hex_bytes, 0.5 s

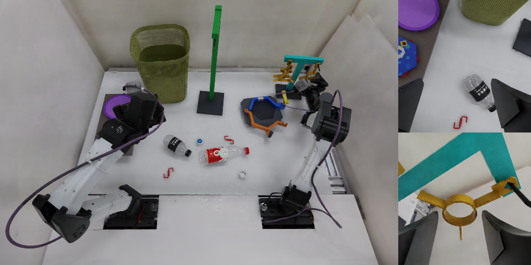R 536 799 762, -11 -18 98, 50 -86 -10, 61. L -195 680 460, -19 53 83, 95 -12 29, 90. Camera 943, 0 87 50, 100 0 0

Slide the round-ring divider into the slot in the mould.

7FA7F48088017DE7F7FFF800800800800800800000
